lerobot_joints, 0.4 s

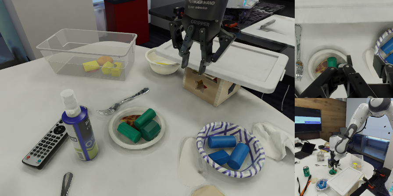R joints 1 32 20 -124 -25 152 32, 512 209 181, 0 -1 -100, -12 99 -1, 41. Camera 844 420 405, -51 -57 -65, -74 67 0
{"j1.pos": 0.6, "j2.pos": 31.8, "j3.pos": 19.7, "j4.pos": -124.4, "j5.pos": -24.7, "j6.pos": 151.7, "j7.pos": 31.6, "grip.pos": 46}

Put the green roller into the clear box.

{"j1.pos": -2.3, "j2.pos": 38.9, "j3.pos": 18.0, "j4.pos": -115.2, "j5.pos": -24.3, "j6.pos": 150.0, "j7.pos": 24.7, "grip.pos": 46}
